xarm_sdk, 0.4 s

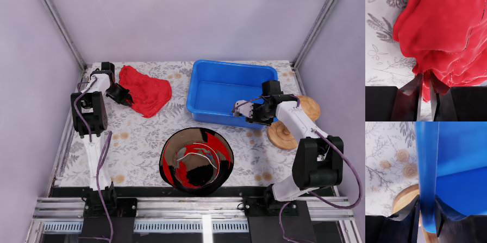R 335 -297 116, 34 15 -93, 94 -15 32, 20. L 494 287 21, 24 -22 -95, 73 -60 33, 9. Camera -186 16 976, 51 1 -86, 0 -100 -2
right.set_servo_cartesian([334.8, -297.1, 115.7, 160.9, -11.0, 84.7])
right.set_gripper_position(181)
left.set_servo_cartesian([494.1, 286.6, 21.0, 161.0, 0.8, 50.6])
left.set_gripper_position(83)

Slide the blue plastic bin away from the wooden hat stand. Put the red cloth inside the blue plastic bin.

right.set_servo_cartesian([334.6, -275.0, 116.5, 160.5, -14.1, 85.9])
right.set_gripper_position(0)
left.set_servo_cartesian([492.3, 281.0, 87.5, 147.6, -1.3, 55.6])
left.set_gripper_position(0)
